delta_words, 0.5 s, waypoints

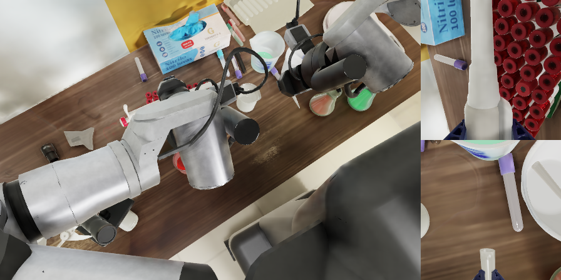R 196 660 311, -15 94 29, 92 3 38, 7. L -84 607 246, -22 83 52, 33 56 -76, 33. Camera 759, 0 97 26, 100 0 0

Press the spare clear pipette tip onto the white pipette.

R left 10 up 30 away 8 tipaway 2 ccw 34 tipleft 2 close 7 L right 0 close 33
